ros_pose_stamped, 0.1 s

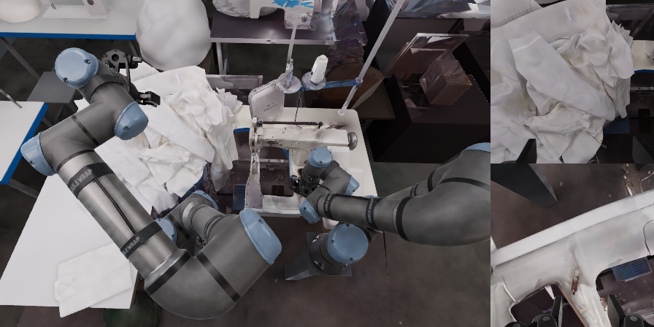R 271 -231 123, 0 0 -100, 35 94 0, 46. L 375 368 561, 48 1 -87, 0 -100 -1, 87. Camera -162 24 1166, 48 1 -88, 3 -100 0
right_pose: {position: {x: 0.2712, y: -0.2312, z: 0.1232}, orientation: {x: 0.175, y: 0.984, z: -0.002, w: 0.001}}
right_gripper: {position: 0.0463}
left_pose: {position: {x: 0.3745, y: 0.3684, z: 0.5607}, orientation: {x: -0.968, y: 0.000, z: -0.250, w: 0.004}}
left_gripper: {position: 0.0874}

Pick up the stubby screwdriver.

right_pose: {position: {x: 0.2549, y: -0.2309, z: 0.0774}, orientation: {x: 0.250, y: 0.968, z: -0.002, w: 0.001}}
right_gripper: {position: 0.0259}
